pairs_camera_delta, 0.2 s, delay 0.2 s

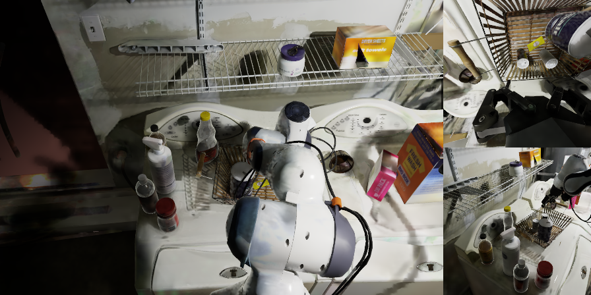R 214 9 1229, 5 30 95, -98 -16 10, 88. Camera 1102, 1 -66 -76

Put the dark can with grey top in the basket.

position x=+5 y=-25 z=-37 rotation rx=+0.1 ry=+2.3 rz=+0.3
